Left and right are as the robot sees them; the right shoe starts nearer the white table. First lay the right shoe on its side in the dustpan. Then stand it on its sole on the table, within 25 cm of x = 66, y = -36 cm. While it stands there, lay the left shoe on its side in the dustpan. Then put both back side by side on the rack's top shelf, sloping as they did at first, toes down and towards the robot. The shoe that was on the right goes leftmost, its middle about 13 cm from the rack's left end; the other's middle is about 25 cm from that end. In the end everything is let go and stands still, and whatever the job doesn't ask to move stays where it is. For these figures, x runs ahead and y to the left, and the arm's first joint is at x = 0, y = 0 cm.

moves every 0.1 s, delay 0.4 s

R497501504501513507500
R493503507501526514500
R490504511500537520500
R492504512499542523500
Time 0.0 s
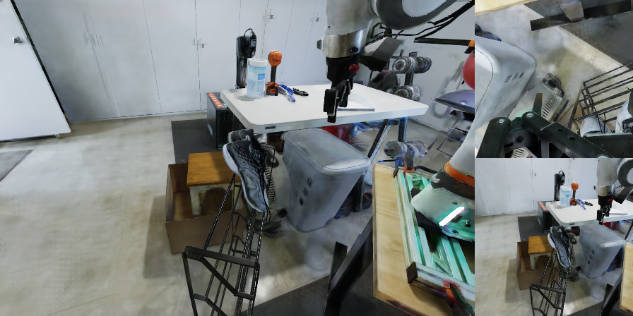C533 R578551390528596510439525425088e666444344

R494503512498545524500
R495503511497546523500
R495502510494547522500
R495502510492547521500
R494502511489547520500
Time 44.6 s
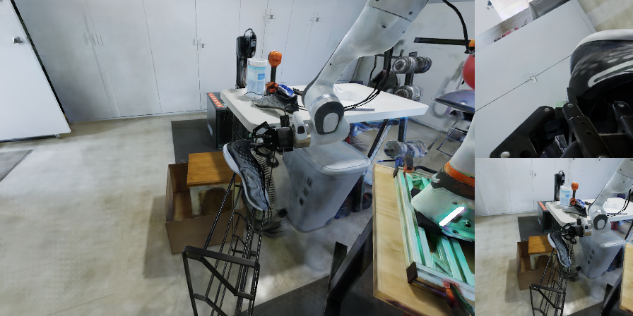C533 R510586409402521502518586453028e613462377

R534421489
R540417491500501502490
R544415494501501502490
R546412506507501502490
R546410516512500503490
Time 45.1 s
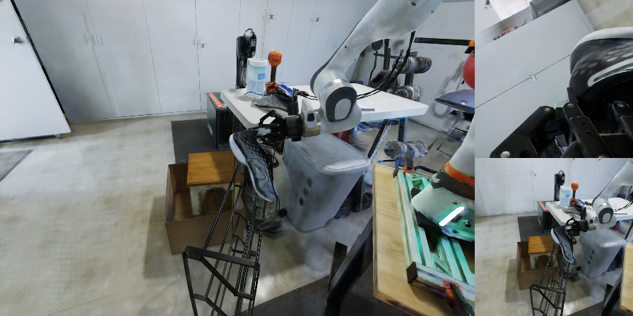C533 R517573409403523502520587455027e625454372

R546409528518500503490
R545409535521500503490
R546412540524500503490
R547415542526499503490
R552424545528499502490
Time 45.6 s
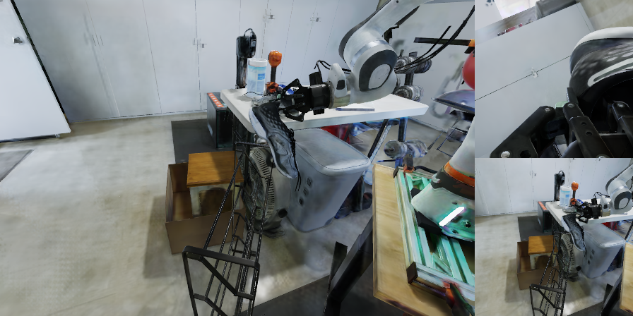C533 R533547411403524504521591464027e654444359

R556433547530499501490
R561448550533499500490
R565460552536499499490
R567475552537498498490
R568486552537496498490
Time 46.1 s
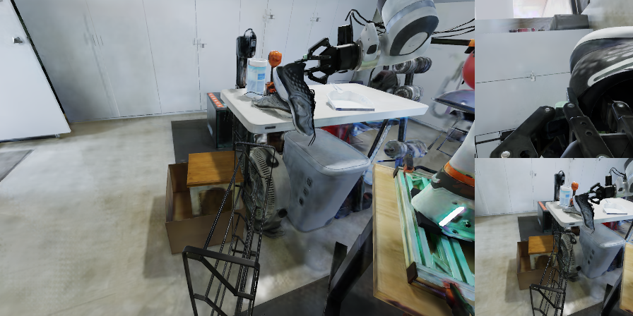C533 R552521428403523510523597498027e678446345

R568497551537496497490
R567504552537496496490
R566514552537496495490
R565521554537496494490
R564530555536497493490
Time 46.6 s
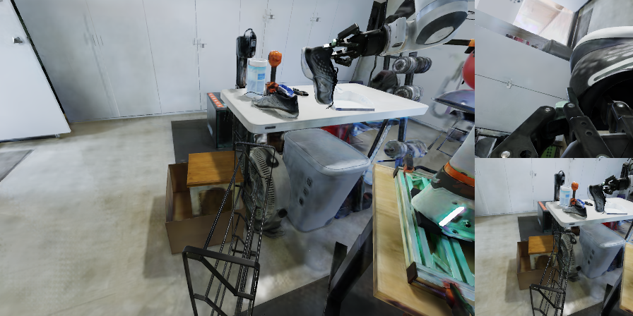C533 R580512448405522520528587540026e686449338

R564537556535497492490
R562545553534497491490
R562551552533497490490
R559556552531497489490
R557558554529498489490
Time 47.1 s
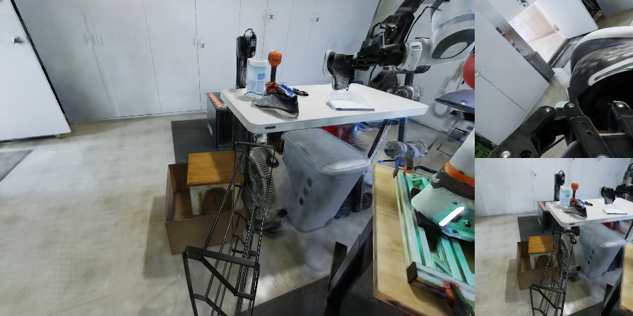C533 R608522462405518527532559574026e684448344

R550556560524498490490
R544556564519498491490
R535554567512497493490
R528552567508496495490
R522549566505495497490
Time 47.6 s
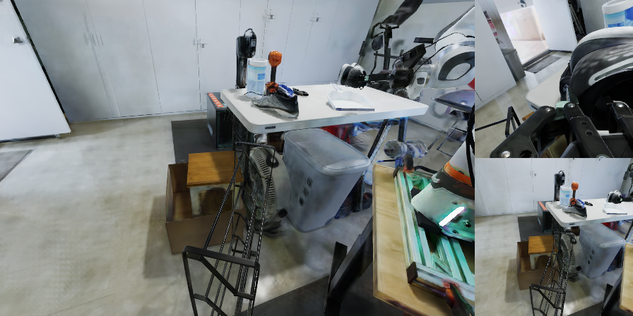C533 R632540473407514534536526590026e669446369

R520545564504495499490
R512530550504496500490
R505516535504496501490
R498504524504497502490
R494495518504498503490
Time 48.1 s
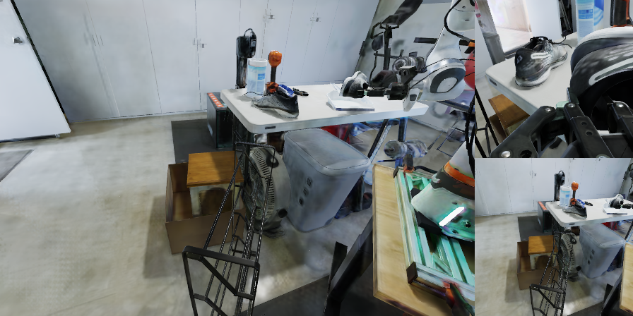C533 R647558490409519536539513591026e653460402

R493491516505498504490
R493491515504499504490
R494495512503499503490
R497500508
R498502504
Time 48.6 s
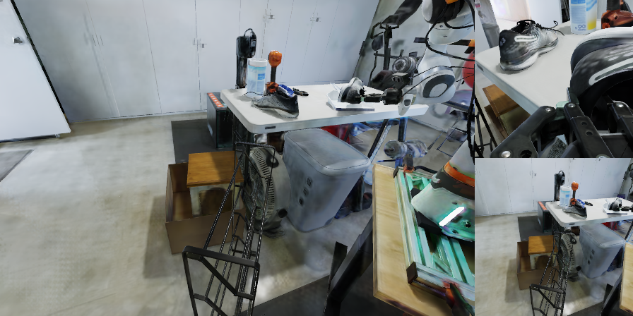C533 R650566498408521534537512592026e652470413

R500502501
hold
hold
hold
hold
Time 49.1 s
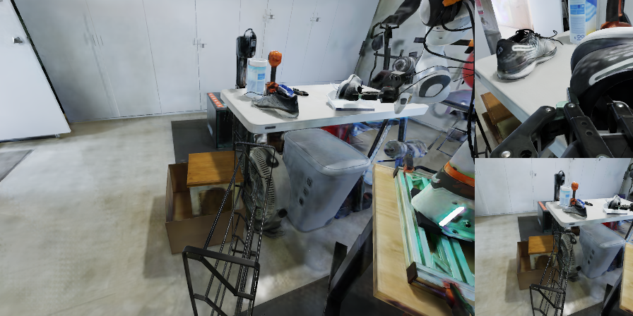C533 R649564501407517533535510593026e652471415

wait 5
R499509499499500501490
R499520498498499501490
R500529498
R501535498
R502530500
R501527501
R501523502
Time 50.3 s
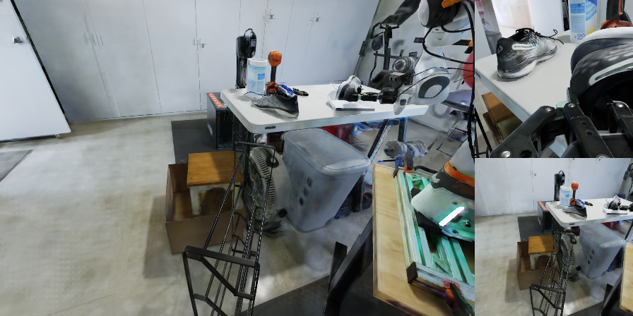C533 R648566501407517533535511593026e653472416

R501517502
R500512500498500501514
R499508498495500502508
R499504498487502505514
R498502497480503508507
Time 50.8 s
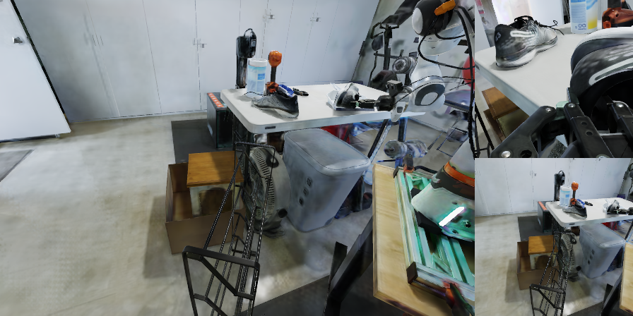C533 R648574500407517533535513593026e653477419

R498501497475504509511
R498500497473505509506
R497500495477504507514
R497501494482503505509
R499503493487502502517
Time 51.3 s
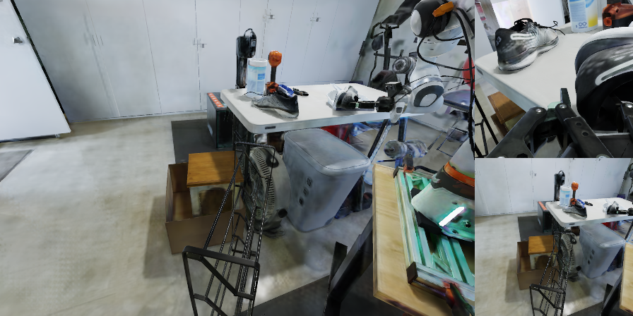C533 R648575500407516532535520591040e653477420

R501504493490502501510
R501506492492501500508
R501508492493501499500
R500509491493501499500
R500510491493501499500
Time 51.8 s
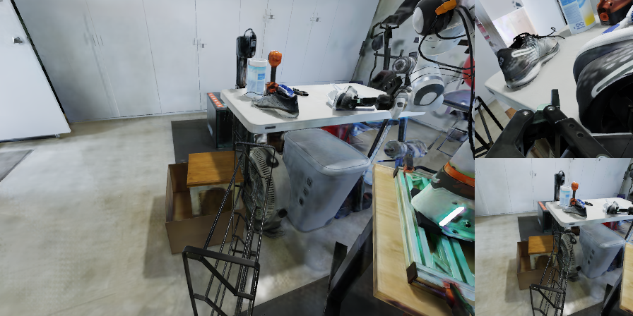C533 R647572501407514533535540584058e654476419

R500510491493500499500
R500510491493500499500
R500510493495500498500
R500507496496501498500
R500505497
R500504498
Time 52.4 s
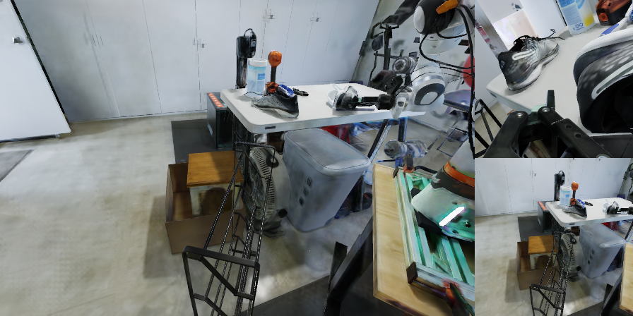C533 R648571500407514533535544583066e654476419

R500503498
R499503498
R499502499
hold
hold
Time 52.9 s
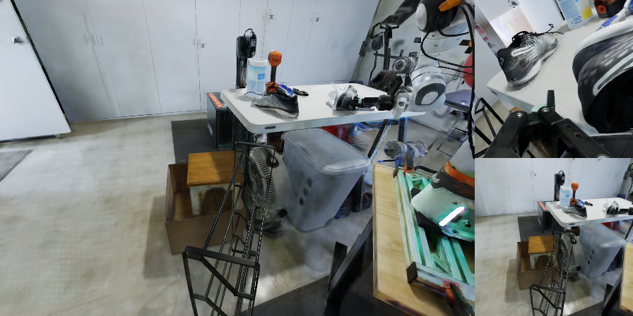C533 R648573499407517533537546581066e654475418

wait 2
R505501505502499500500
R509501510503499499500
R509503510509498495522
R508506509516496492522
R506509507521495488519
R505512505523495487509
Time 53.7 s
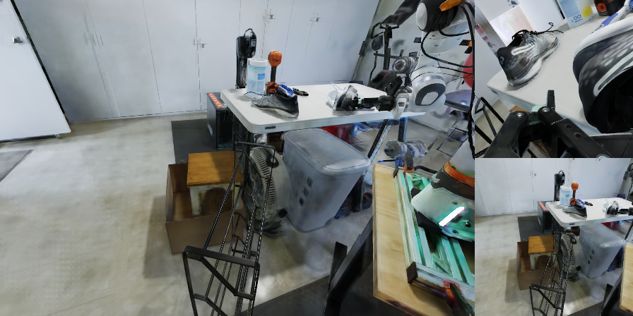C533 R647573499407517533537547580066e654474418

R503511504523494487500
R501510504524494486500
R508506501518495490500
R514501499512496493500
R519497497507497496500
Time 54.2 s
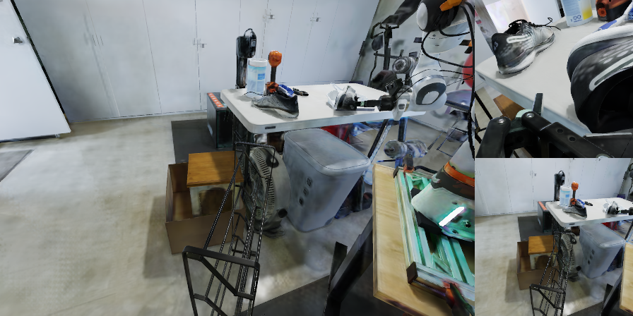C533 R649574500408520533538528588088e655475418

R517496499505498497500
R516494499504499498500
R513492500504498499500
R512491499504498500500
R512490499504498500500
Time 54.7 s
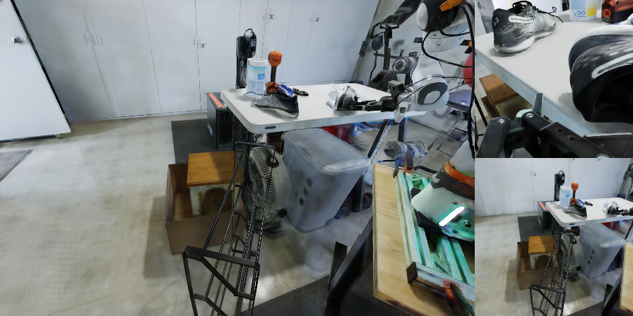C533 R652577498409524533536510593088e655474418

R512489499504498501500
R512488499504498501500
R510488499503498501500
R507489500503497501500
R505489501503497501500
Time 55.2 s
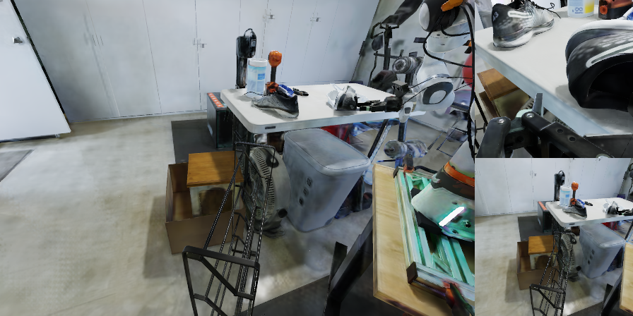C533 R656577497409526534537509592088e657474418

R503490501503497502500
R502490502503498502500
R502491502503498502500
R502491502503498502500
R503493502503498501500
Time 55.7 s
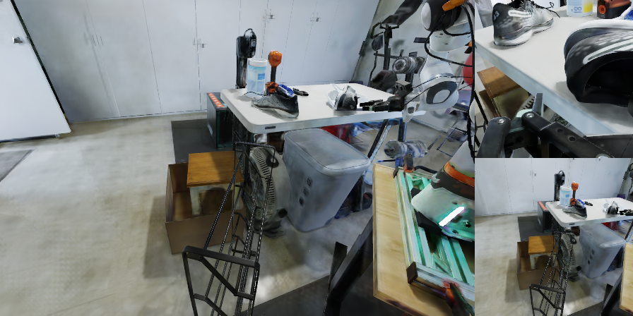C533 R659576497410526534537509592088e658474417

R503497502
hold
R500503500
R500505499
R500505499
